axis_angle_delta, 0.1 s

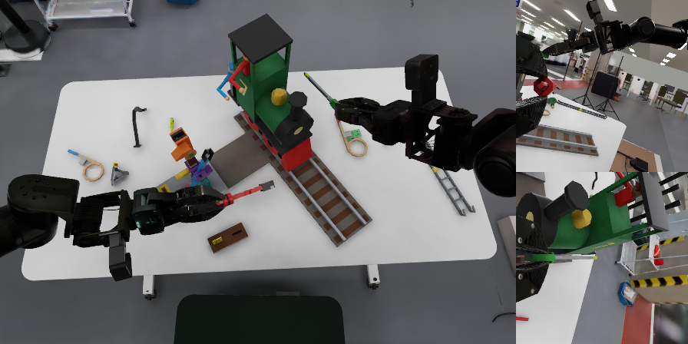R 578 -183 236, 64 54 -55, 54 -82 -19, 9. L 370 73 209, 19 -98 -10, -35 3 -93, 23. Camera 161 -12 856, 39 1 -92, 0 -100 -1

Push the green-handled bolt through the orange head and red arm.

right position: -1.0 1.1 3.7; rotation: 0.89 0.46 0.00 3.5; gripper: 0.0
left position: 0.7 1.6 0.0; rotation: -0.85 0.41 0.33 5.8; gripper: 0.0
